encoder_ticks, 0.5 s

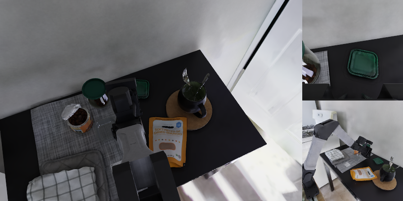R joints -4 121 72 12 11 1, 526 -72 56, 77 -26 -58, -24 -96 10, 26. Camera 152 -6 780, 44 -18 -88, -37 -93 0
1999,3422,2867,2189,2177,2059,26

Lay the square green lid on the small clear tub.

1931,3493,3025,2081,2147,2108,26
